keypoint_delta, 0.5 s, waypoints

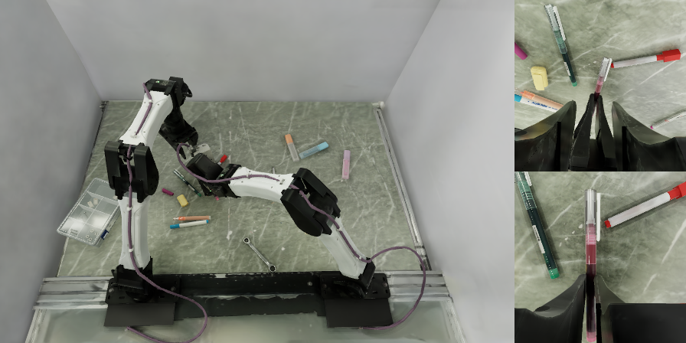R -129 924 509, -32 74 58, 86 -3 51, 9. L -199 842 586, 0 100 2, 74 -2 67, 35. Camera 968, 3 85 52, 100 -3 0

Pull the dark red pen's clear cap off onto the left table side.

R510456483495490509480492500 L523515475508500495491500501
